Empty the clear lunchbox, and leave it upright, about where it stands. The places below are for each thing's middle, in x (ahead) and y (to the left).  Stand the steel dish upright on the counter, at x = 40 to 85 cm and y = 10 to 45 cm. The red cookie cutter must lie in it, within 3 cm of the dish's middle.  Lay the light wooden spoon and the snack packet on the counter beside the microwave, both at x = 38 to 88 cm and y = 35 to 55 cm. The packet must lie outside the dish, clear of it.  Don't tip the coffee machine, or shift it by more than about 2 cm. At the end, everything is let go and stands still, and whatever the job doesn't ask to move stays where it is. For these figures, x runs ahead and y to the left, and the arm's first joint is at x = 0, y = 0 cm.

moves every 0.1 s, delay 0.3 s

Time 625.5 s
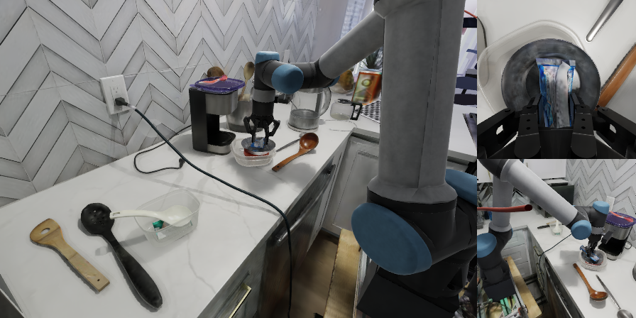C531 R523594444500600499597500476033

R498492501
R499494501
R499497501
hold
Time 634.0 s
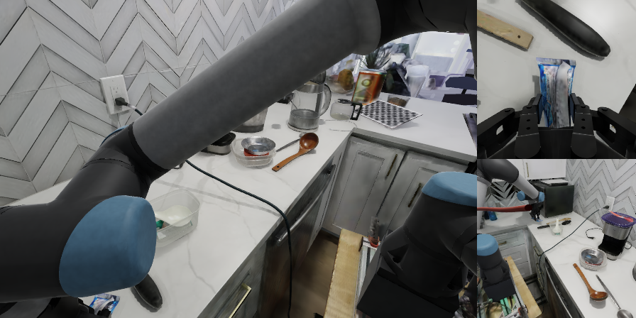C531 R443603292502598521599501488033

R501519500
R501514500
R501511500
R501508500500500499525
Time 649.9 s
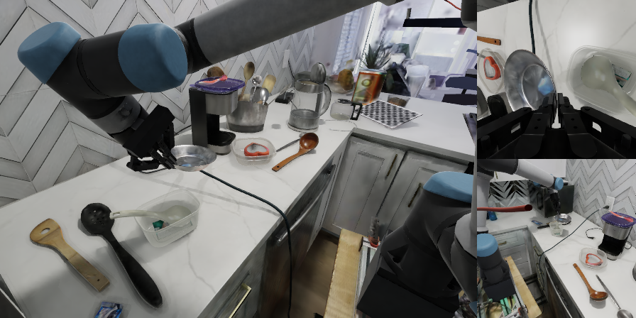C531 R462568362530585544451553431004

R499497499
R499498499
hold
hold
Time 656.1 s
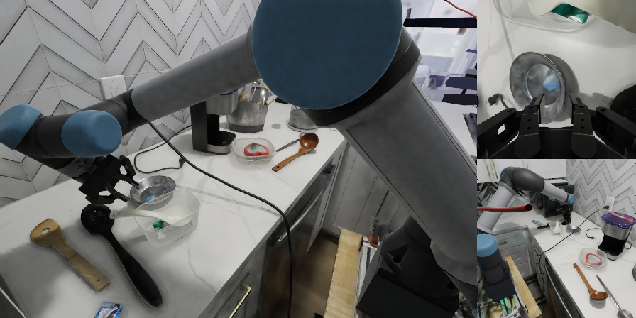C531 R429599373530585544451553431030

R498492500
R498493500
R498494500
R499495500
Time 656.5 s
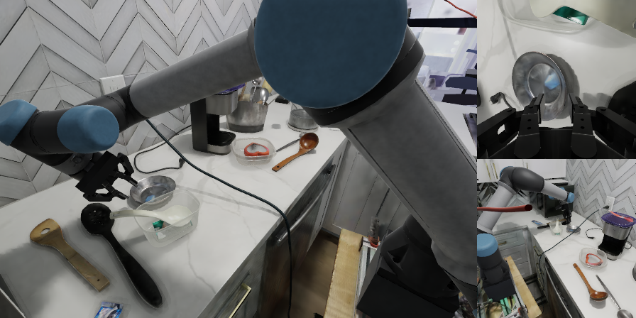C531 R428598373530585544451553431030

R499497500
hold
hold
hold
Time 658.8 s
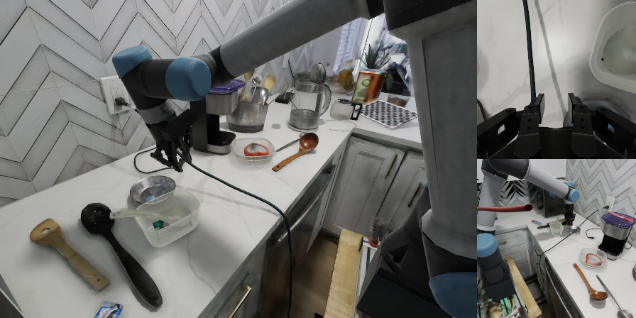C531 R466585388521596517446526420030

R517498500498500502500
R509499501
R505499501
R503499501
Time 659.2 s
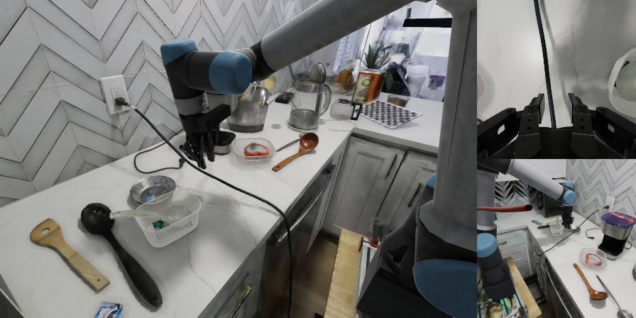C531 R480583388515598510445516418030

R502499501
hold
hold
hold
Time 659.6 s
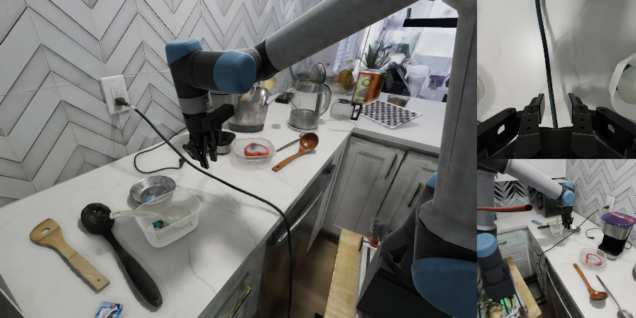C531 R482583388514599509445516418030

hold
R502502508499500501500
R510507528498499503500
R523513557496499506500
R540519588494498509500
R557523612494498512500
R550520593495498510500
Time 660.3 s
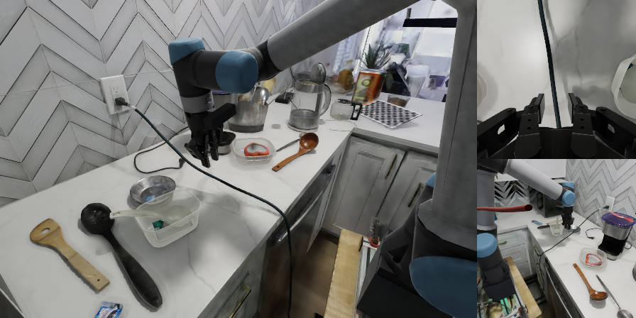C531 R483583389514599509445515418030

R561521598497497511500
R568521595499497512500
R571520591500497511500
R563517574501498510500
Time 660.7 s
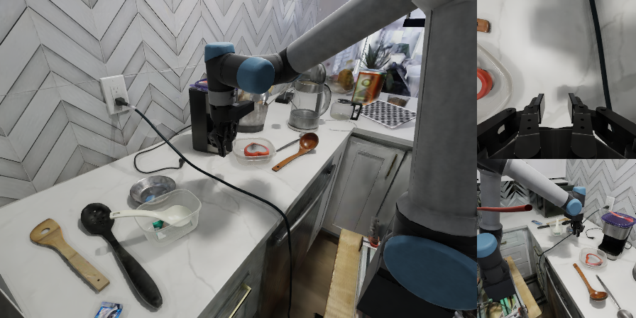C531 R494587413505600505445506417030

R545512551501498507500
R528508530500499504500
R515506515
R507505506
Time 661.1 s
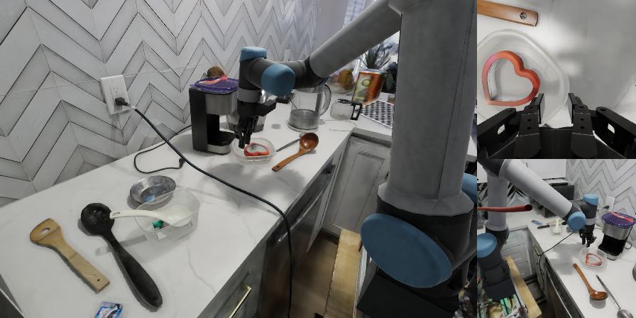C531 R508591432496600504447502415030

R503504502
R501504500
R500504500
R500503500
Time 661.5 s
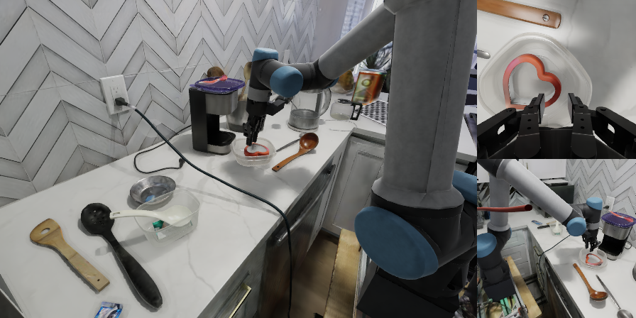C531 R515592440492600505447500415030

hold
hold
hold
hold
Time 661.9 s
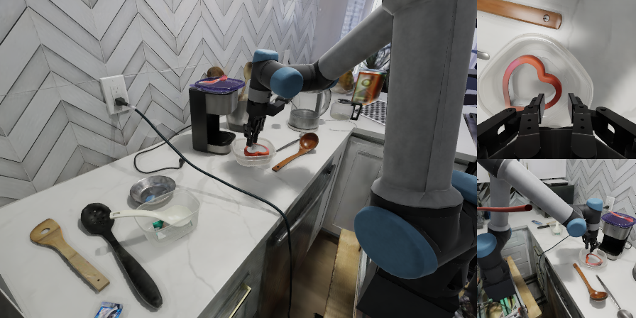C531 R515593440492600504447500415030

hold
R498503500
R497508501
R497513501
R496518501500501500500
R497520500
R497521499
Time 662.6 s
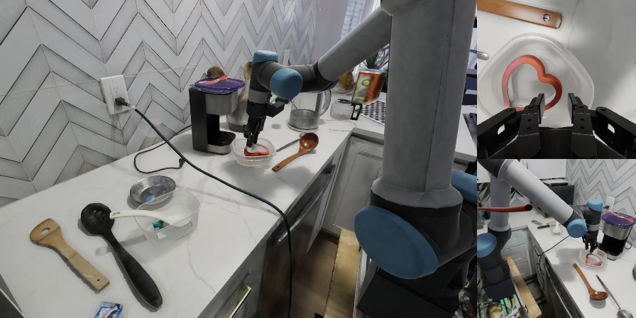C531 R515594440492600504447500415030

R497522499500501500500
R497522499
R497521499
R498520499
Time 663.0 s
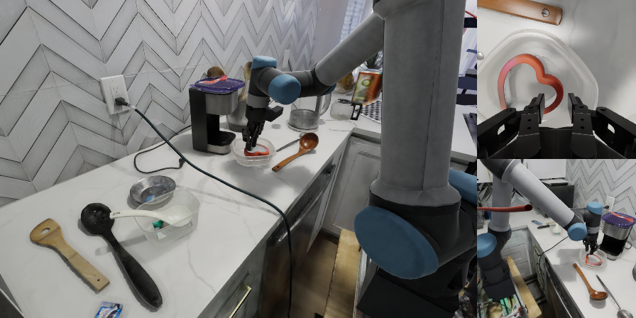C531 R515598441492600505447500416030

R498517498
R498514498
R499511498
R499508498
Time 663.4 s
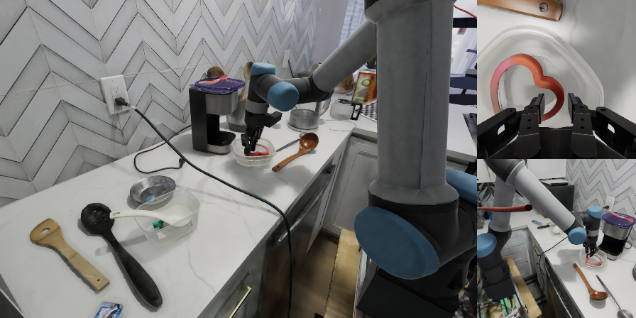C531 R514603441492600505446500416030

R499506498500500499470
R499504498500500499470
R499502498500500499470
R499501498
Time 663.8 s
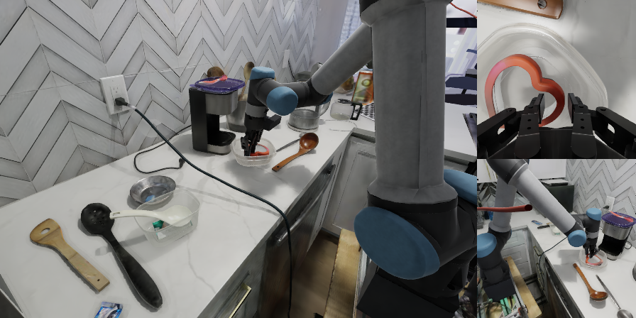C531 R514606441492600505446500416030

R499501498500500500479
R499501498500500500486
R499501499500500500486
R500501499500500500486
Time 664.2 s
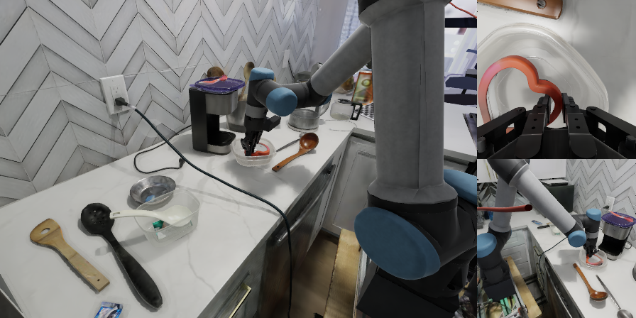C531 R514606441493600505446500416014

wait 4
R500495499
R500490499
R501485499
R500480500
R500477502
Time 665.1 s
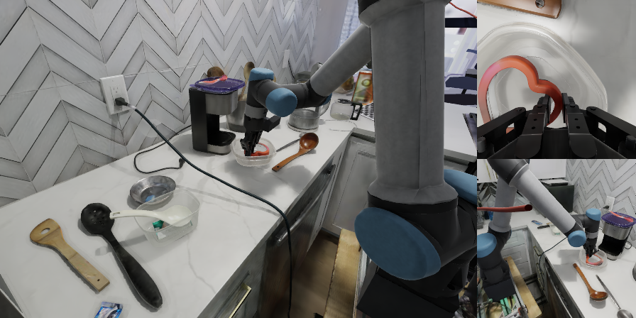C531 R513606441493600505446500416014

R499475502
R499473503
R499473503
R499472503
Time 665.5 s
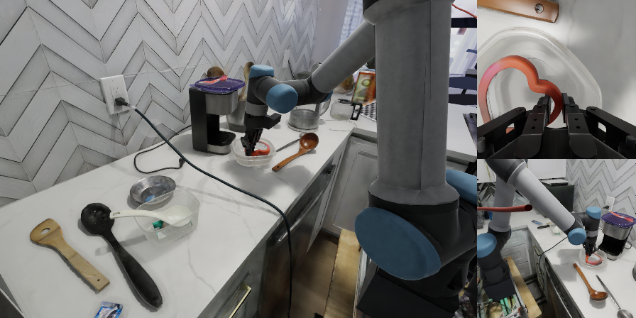C531 R514604440493600504446500416014

R499472503
R499472503
R499472503
R499478503
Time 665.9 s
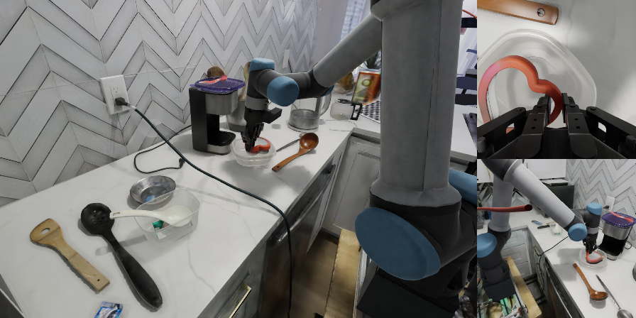C531 R514599440493600504446500416014

R499483503
R499488503
R499491503
R499492503
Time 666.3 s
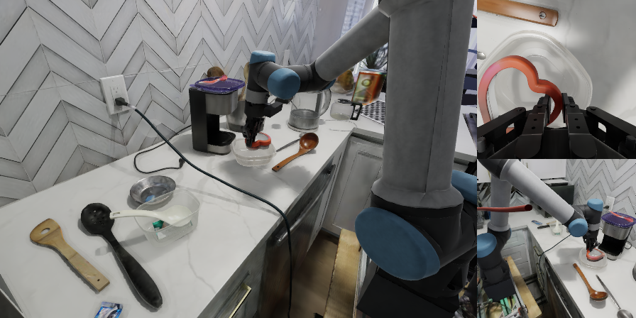C531 R514594440493600504446500416014

R499493503
R500495502
R500498501
hold
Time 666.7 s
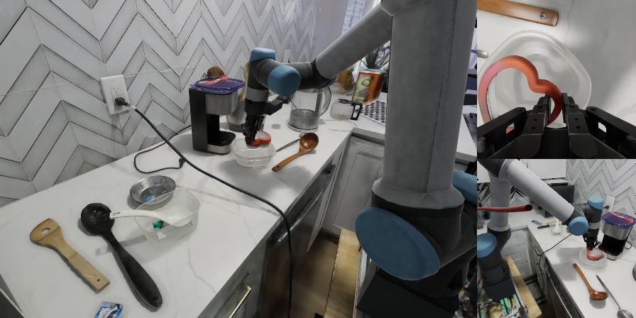C531 R514592440493600504446500416014

hold
hold
hold
hold
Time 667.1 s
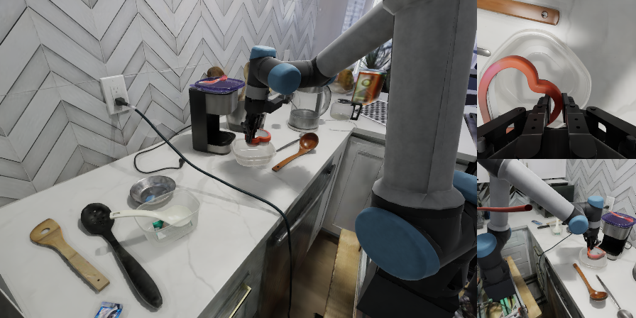C531 R513591440493600505446500416014

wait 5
R491498493499499500490
R467489472499496502490
R434476440499493503490
R402461401498488505490
R414463412499490504490
R403454382498487505490
R429464409499490504490
R424457383498488505490
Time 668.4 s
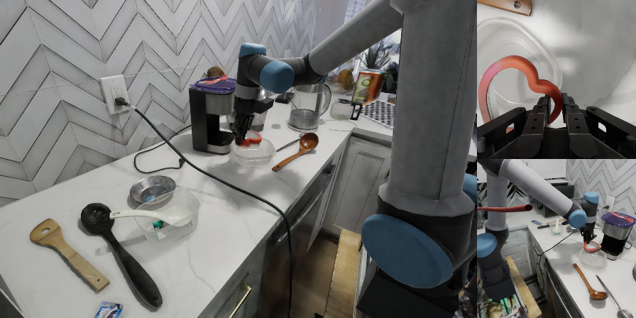C531 R501587429491600503450498413014

R445466409498491504490
R443460389497490504490
R449460384497490504490
R461467406498492503490
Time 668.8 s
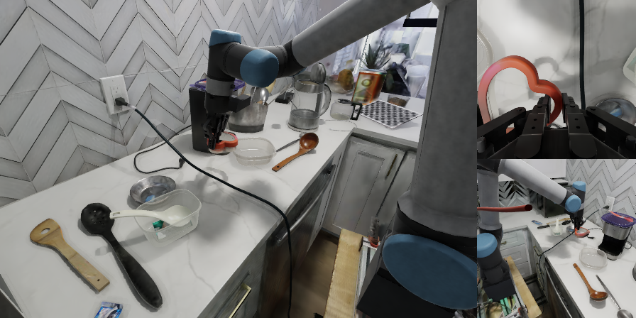C531 R481579404487599500458495409014

R471471421498493503490
R482480449499495502490
R489486469500497502490
R493490483
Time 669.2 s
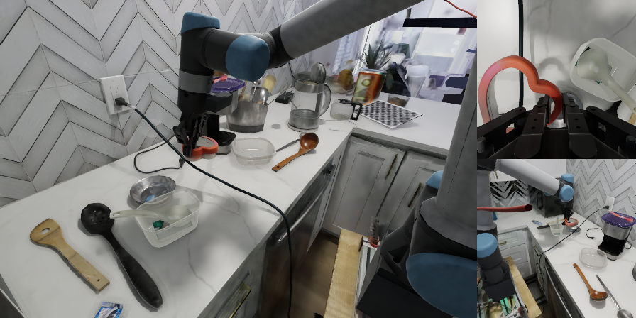C531 R469572382485599497465492407014

R496492491
R497493495
R498494497
R498495498
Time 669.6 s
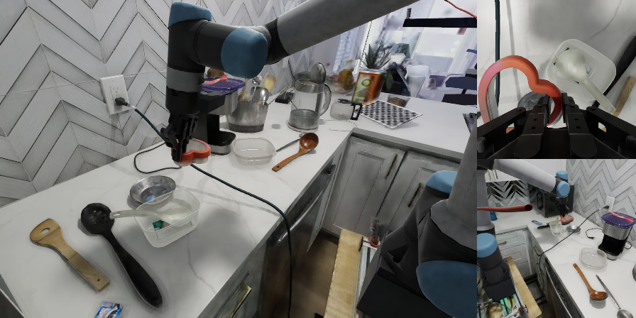C531 R465568370484599495468491406014

R499496499
R499497500
hold
hold
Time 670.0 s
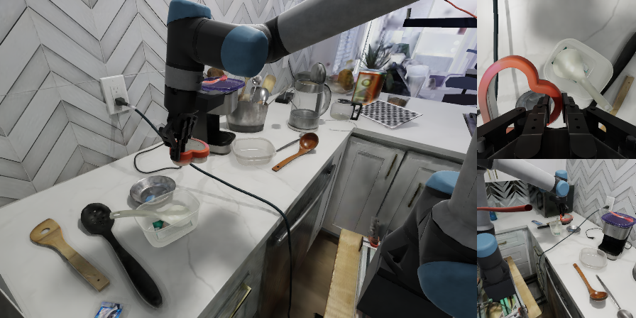C531 R465567369483599496469491405014

hold
hold
hold
hold
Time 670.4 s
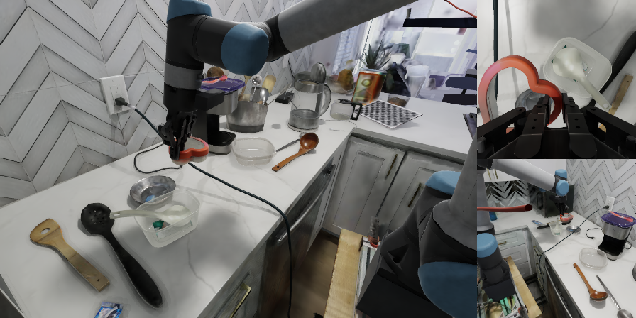C531 R464566369483598496469491405014

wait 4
R491507503
R467522509
R437544516
R411567518499499500490
R401581517
R421568511
R438558506
R461538502
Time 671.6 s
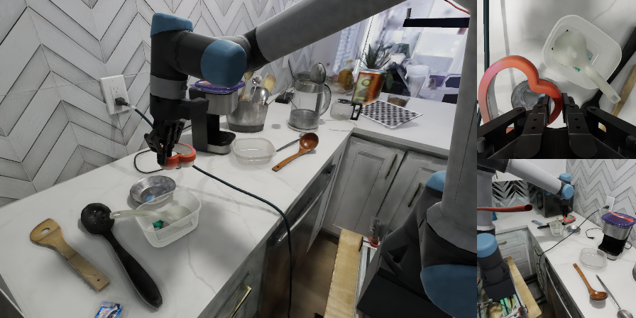C531 R455573372483598496469491405014

R476524500
R487513499
R493507498
R496504498
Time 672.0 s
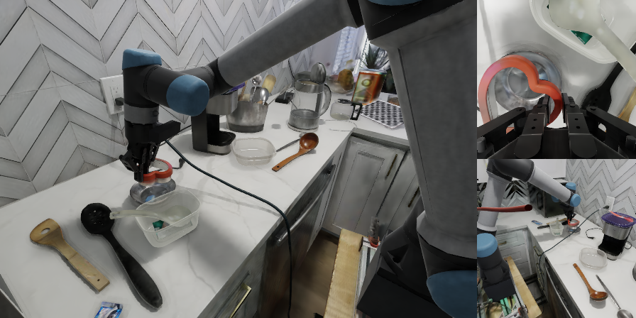C531 R436589376483598495469490405014

R497502498
R498501498
R499500498
hold
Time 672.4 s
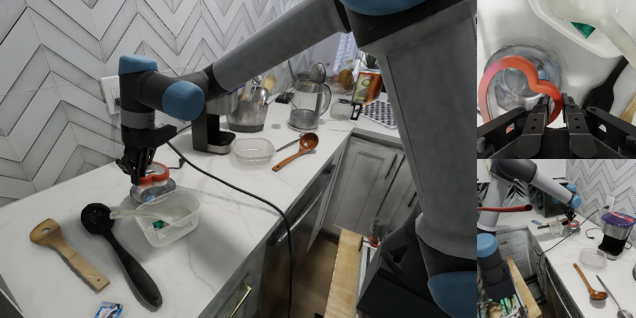C531 R434592376483598495469490405014

hold
hold
hold
hold
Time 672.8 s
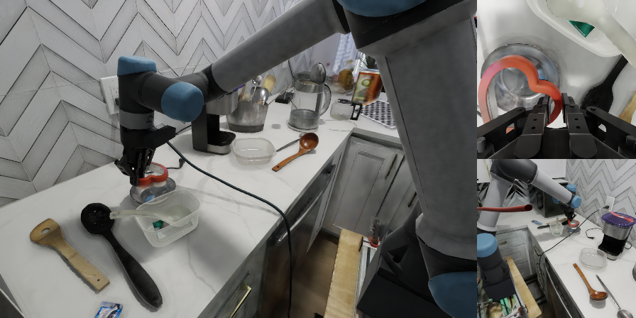C531 R434592376483598495470490405014

R501504501
R501509501
R501510502
R501514502
R501515502
R501515503
R502513503
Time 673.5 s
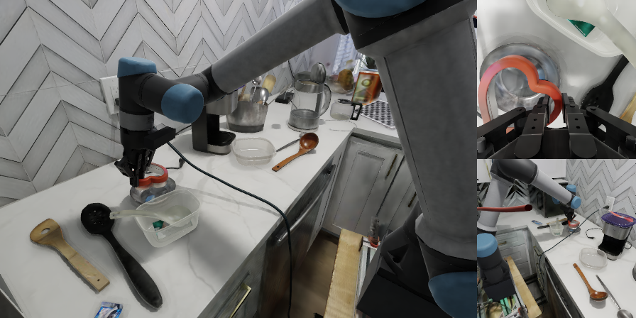C531 R433593375483598495470490405014

R502513503
R502512503
R502512503
R502512503
